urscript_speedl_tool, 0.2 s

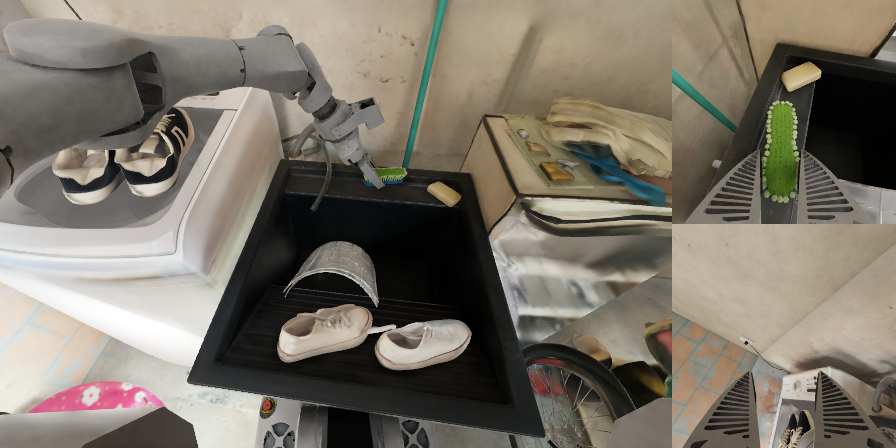R 96 -44 556, -72 18 67, 47 84 27, 83. L 109 491 571, 54 84 7, 12 0 -99, 47. Base. Head 0 51. Camera 546, 0 77 64, 100 1 0

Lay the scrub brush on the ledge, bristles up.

speedl(in_tool([0.000, 0.000, 0.000, 0.00, 0.00, 0.00]), a=5) # right
rq_move(75) # right
speedl(in_tool([-0.024, -0.003, 0.033, -0.01, 0.01, 0.00]), a=5) # left
rq_move(166) # left
set_base([0.000, 0.000, 0.00])
set_head([0.00, 0.00])
